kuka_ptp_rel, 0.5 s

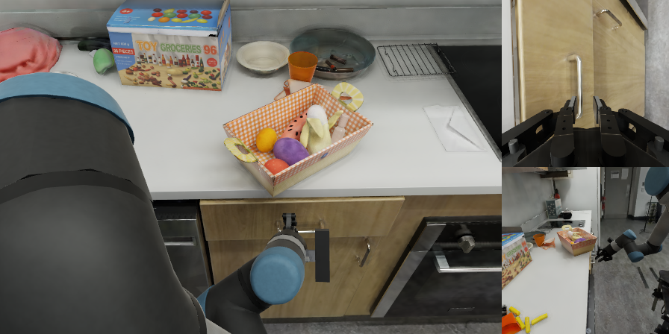R joints -229 -47 119 -193 -57 35, 599 -277 102, 69 4 -72, -69 -25 -68, 24. Camera 151 -332 822, 64 21 -74, 32 -95 0

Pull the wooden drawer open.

PTP_REL {A1 0.84, A2 1.24, A3 -1.35, A4 -0.35, A5 -0.44, A6 0.85}
GRIP(24.0)
